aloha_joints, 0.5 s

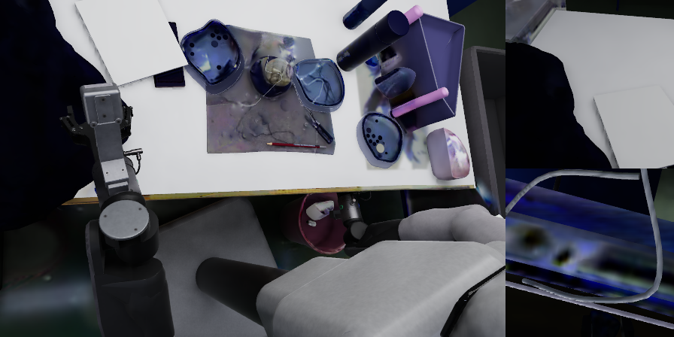R joints -6 40 -83 -51 -127 58 57, 207 -441 -152, 85 -40 -35, 33 91 -25, 23. L joints 8 17 2 -126 -24 59 8, 467 215 185, 82 -12 -56, -14 -99 0, 70. Camera 261 277 849, 2 -40 -92, -38 -85 36
[0.147, 0.298, 0.041, -2.202, -0.413, 1.028, 0.135, 1.00, -0.108, 0.693, -1.441, -0.892, -2.222, 1.016, 1.003, 0.32]

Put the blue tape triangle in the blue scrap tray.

[0.147, 0.298, 0.041, -2.202, -0.413, 1.028, 0.135, 1.00, -0.098, 0.613, -1.325, -0.738, -2.199, 1.015, 0.924, 0.28]
